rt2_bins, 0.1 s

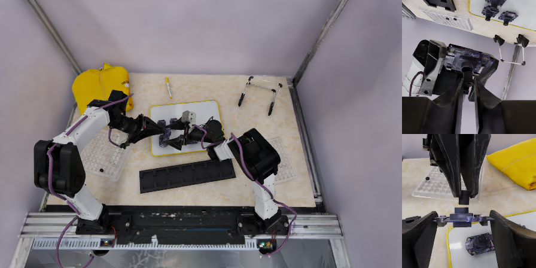R 325 74 147, 9 99 11, 100 -9 -1, 64. L 327 102 169, -5 -74 -67, 96 16 -25, 13. Camera -82 -48 931, 46 -2 -89, 0 -100 2

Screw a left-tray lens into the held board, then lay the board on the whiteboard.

0 129 128 128 128 128 126 186 128 128 128 128 128 128 255
